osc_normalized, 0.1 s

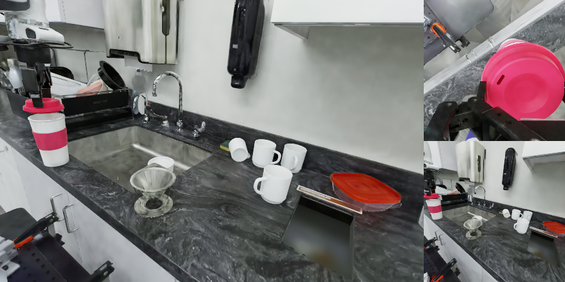R 290 277 202, -3 -2 -100, 58 82 -3, 81. Camera 29 -464 378, 80 47 -38, 53 -84 9

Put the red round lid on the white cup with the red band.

[-0.002, 0.002, -0.009, 0.000, 0.000, 0.000, 0.04]
